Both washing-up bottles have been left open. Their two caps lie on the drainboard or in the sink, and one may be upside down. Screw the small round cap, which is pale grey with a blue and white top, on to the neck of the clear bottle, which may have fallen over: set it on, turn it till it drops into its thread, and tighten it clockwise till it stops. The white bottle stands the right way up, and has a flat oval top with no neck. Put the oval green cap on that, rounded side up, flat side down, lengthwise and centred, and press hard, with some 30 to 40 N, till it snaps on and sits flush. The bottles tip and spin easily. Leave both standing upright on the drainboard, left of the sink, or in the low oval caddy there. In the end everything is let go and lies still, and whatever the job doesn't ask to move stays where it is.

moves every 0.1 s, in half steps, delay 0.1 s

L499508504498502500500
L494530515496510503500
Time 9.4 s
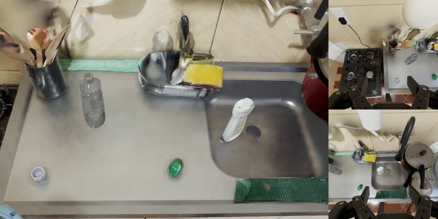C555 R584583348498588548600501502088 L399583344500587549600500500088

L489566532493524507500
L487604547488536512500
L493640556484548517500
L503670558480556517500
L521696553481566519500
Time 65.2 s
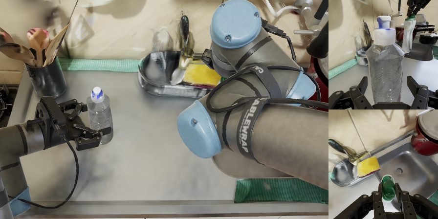C555 R550650380525586545587500451032 L472685371580530553555502416087

R478504489500494500490
R470504487500492500490
R468502487500492500490
R471502486498492500490
R468502487498492500490
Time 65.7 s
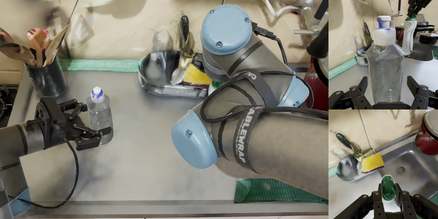C555 R544650378522586546590501456032 L472685371580530553555502416087

R470504487500492498490
R478502491
R480504491500494500490
R476504492500494500490
R468504489500492500490
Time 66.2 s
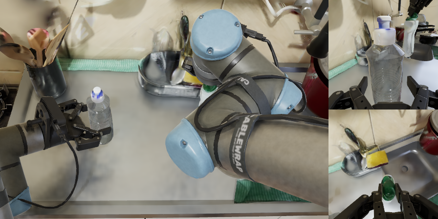C555 R538651376520586547592500460032 L472685371580530553555502416087

R468504489500492498490
R470504489500492500490
R470504487500492500490
R470504487500492500490
R470506487498492498490
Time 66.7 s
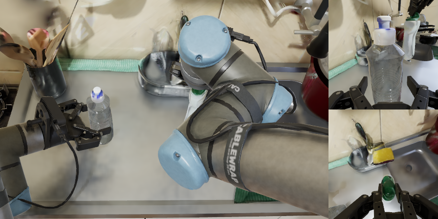C555 R531651374517586548594501466032 L472685371580530553555502416087

R472508488498490498490
R472508488500490498490
R472506490500490500490
R476508490500492500490
R480510491500492500490
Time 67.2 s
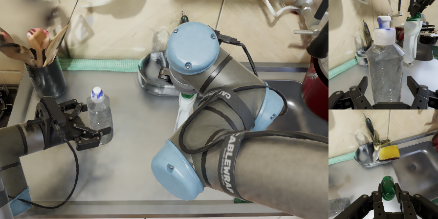C555 R524651371514586549596500473032 L472685371580530553555502416087

R482510491500494500490
R485510492500494498490
R487510494498494498490
R487510494500492498490
R489510496500494500490
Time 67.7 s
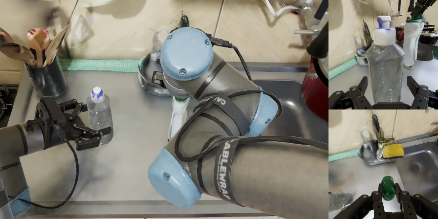C555 R521653370511586550598500478032 L472685371580530553555502416087

R489510496500494500490
R491510495
R493510495500496498490
R493510495500496498490
R495508497
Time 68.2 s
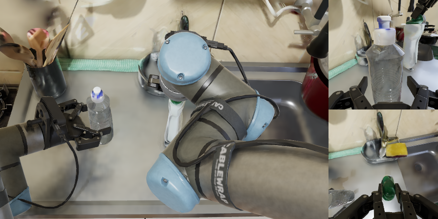C555 R518654369509586550598501482032 L472685371580530553555502416087

R495508497498496500490
R495508497
R495508497500496500490
R497508496
R499506496
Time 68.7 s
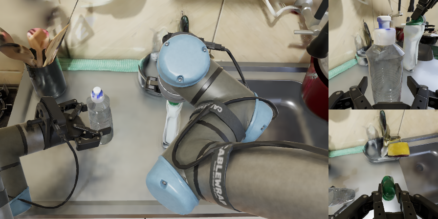C555 R517655369507586550599501484032 L472685371580530553555502416087

R500506498
R500508498
R502508500
R502510500
R502510500
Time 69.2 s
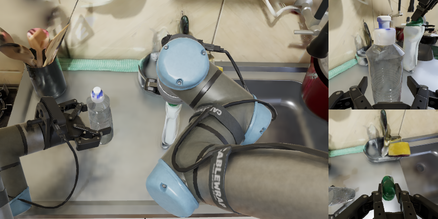C555 R516656369507586551599501485032 L472685371580530553555502416087

R502510498
R502510498
R502508498
R502506500
R502504500
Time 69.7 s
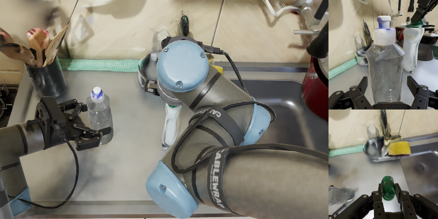C555 R517657369507586551599501485032 L472685371580530553555502416087

R502504500
R502504500
hold
hold
hold
R500502498500500498540
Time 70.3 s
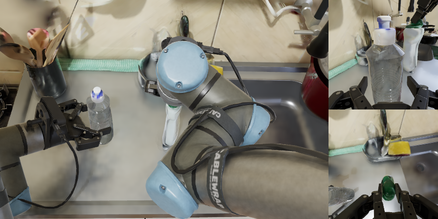C555 R517657369507586551599501485032 L472685371580530553555502416087

R500502498500500498540
R500502498500500500540
R500498500500500502540
R500498500500500500532
R500498500500500500520
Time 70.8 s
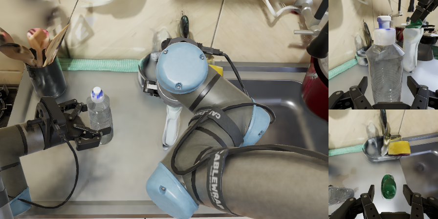C555 R517658368508586550599500484074 L472685371580530553555502416087

R498498502500500500507
hold
hold
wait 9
R496484490
R493448471
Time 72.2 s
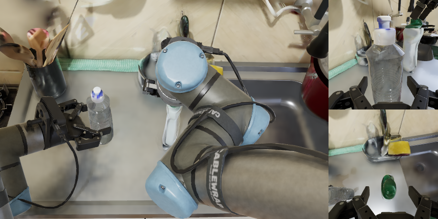C555 R517657368508586550599500485087 L472685371580530553555502416087

R490414451
R495418454
R498454474
R499486494
hold
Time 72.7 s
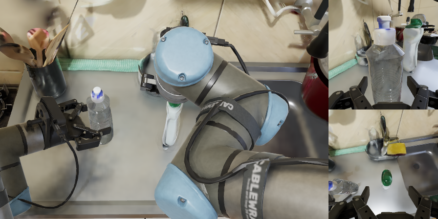C555 R516645361508586550599500485087 L472685371580530553555502416087

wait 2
L478496487500496500500
L433482462498484500500
L397464439498474500500
L410460443500474500500
L455474469502488500500
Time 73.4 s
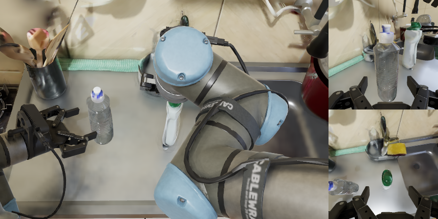C555 R516645361508586550599500484087 L460682364574531560563501422087

L489492492
hold
hold
hold
hold
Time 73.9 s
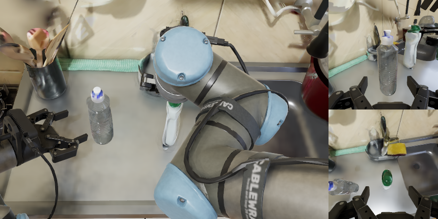C555 R516645361508586550599500484087 L457679362572530562565502424087

hold
hold
hold
hold
hold
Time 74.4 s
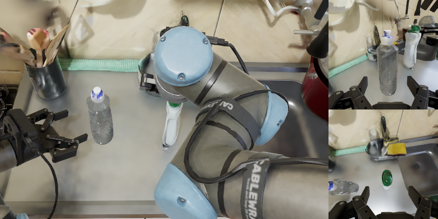C555 R516644361508586550599500484087 L457679362572530562565502424087

hold
hold
hold
hold
hold
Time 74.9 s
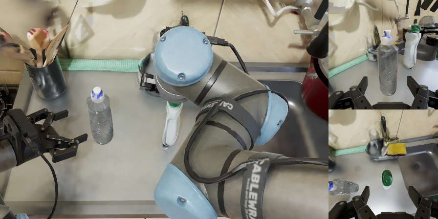C555 R516644361508586550599500484087 L457679362572530562565502424087

done
